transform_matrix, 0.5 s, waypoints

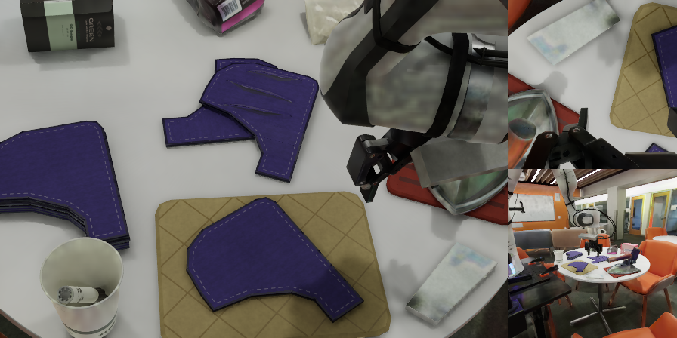R 530 -66 123, 0 1 -100, -26 96 1, 81. Camera -14 191 871, 60 -9 -79, -5 -100 8
matrix: -0.965 -0.262 -0.002 0.530 -0.262 0.965 0.013 -0.066 -0.001 0.013 -1.000 0.123; gripper: 0.081

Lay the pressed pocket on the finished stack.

matrix: -0.829 -0.560 0.000 0.442 -0.560 0.829 -0.002 -0.008 0.002 -0.002 -1.000 0.042; gripper: 0.086
